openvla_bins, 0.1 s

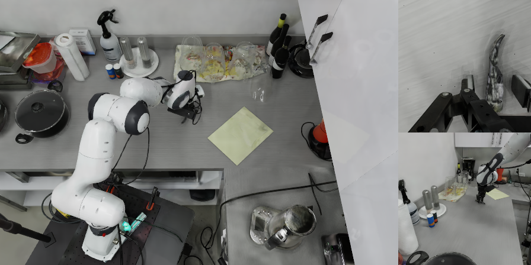R -64 -96 1687, -1 47 88, -93 -34 17, 50. Camera 1474, 0 -45 -89

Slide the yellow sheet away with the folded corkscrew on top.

128 128 128 128 128 128 24
